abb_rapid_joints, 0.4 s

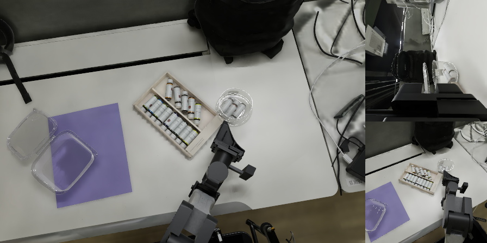R joints -39 140 68 68 -1 90, 491 -341 118, 79 -61 -9, -6 6 -100, 4. Camera 251 -164 1089, 27 -5 -96, -18 -98 0
MoveAbsJ [-39.4,140.2,67.7,67.6,-1.4,90.1], vmax, fine, tool0;
g_MoveTo 3.5;

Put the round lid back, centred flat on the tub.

MoveAbsJ [-40.7,143.2,71.6,68.6,-5.1,89.3], vmax, fine, tool0;
g_MoveTo 0.0;
